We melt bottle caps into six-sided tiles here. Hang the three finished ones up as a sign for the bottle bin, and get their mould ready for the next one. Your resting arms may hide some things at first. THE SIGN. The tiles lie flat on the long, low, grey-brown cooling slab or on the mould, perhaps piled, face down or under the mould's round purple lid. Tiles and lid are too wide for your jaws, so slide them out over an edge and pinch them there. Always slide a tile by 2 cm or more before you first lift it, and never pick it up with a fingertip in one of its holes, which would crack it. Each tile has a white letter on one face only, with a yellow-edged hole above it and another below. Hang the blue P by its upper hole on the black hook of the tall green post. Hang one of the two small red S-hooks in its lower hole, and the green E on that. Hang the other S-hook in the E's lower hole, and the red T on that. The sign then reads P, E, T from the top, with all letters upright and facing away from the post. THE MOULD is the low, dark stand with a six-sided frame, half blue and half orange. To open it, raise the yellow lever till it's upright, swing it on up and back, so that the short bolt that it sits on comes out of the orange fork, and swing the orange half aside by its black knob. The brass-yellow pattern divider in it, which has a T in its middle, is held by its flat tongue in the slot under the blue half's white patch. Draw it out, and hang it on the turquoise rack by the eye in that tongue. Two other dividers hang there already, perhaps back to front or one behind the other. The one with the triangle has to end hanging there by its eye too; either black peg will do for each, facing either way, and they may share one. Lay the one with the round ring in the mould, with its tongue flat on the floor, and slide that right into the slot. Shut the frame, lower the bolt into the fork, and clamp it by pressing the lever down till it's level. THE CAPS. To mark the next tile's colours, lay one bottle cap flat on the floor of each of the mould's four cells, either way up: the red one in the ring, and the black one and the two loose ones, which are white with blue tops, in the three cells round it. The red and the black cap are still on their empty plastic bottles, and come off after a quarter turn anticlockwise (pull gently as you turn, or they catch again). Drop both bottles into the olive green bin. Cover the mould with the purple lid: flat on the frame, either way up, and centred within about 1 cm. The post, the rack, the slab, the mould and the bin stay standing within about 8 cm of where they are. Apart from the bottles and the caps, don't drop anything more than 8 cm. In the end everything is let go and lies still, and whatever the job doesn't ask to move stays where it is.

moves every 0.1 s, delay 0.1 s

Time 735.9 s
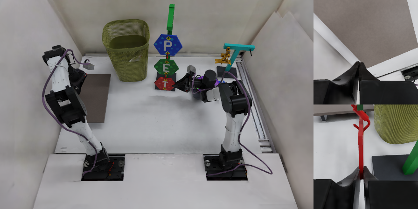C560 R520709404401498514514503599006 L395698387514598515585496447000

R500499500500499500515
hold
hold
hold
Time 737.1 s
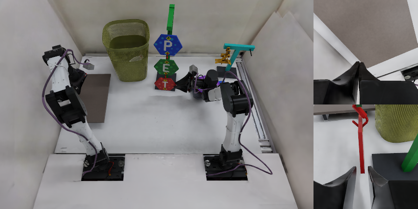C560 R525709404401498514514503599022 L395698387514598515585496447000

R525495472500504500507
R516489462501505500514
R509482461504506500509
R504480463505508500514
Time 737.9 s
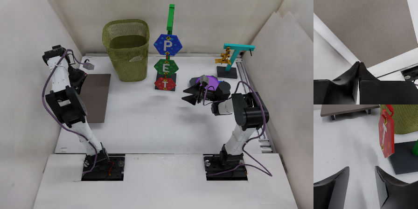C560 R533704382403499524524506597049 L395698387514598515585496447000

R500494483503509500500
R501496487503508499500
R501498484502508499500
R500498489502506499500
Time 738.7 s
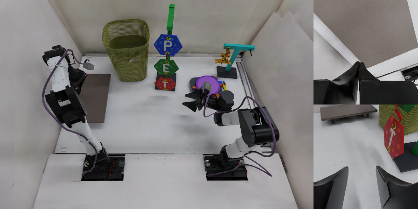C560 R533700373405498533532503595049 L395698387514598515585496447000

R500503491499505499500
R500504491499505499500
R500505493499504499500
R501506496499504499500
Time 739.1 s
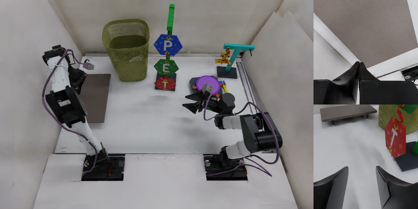C560 R533698370406497534534502594049 L395698387514598515585496447000

R501507499499504499500
R501508499498503499500
R500507499499503499500
R500507499
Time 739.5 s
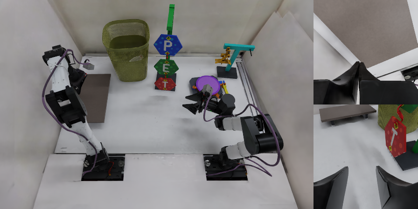C560 R533699370407498536536503593049 L395698387514598515585496447000

R500506499
R501503500
hold
hold
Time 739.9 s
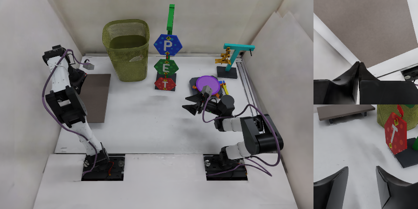C560 R533700370407499538538503593049 L395698387514598515585496447000

hold
hold
hold
hold
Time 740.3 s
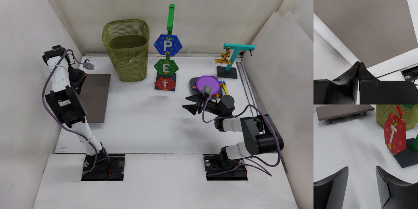C560 R533700370407499538538503593049 L395698387514598515585496447000

hold
hold
hold
hold
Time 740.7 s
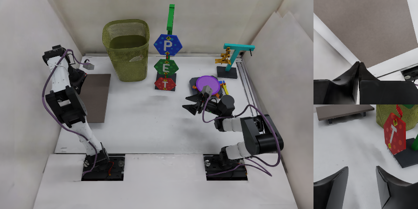C560 R533700370407499538538503593049 L395698387514598515585496447000

hold
hold
hold
hold
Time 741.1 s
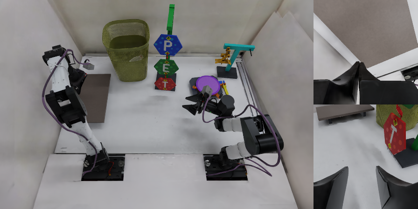C560 R533700370407499538538503593049 L395698387514598515585496447000

hold
hold
hold
hold
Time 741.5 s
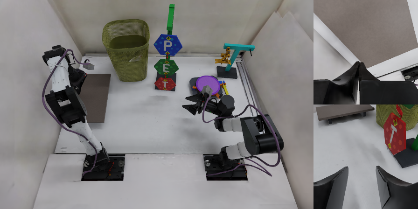C560 R533700370407499538538503593049 L395698387514598515585496447000

done
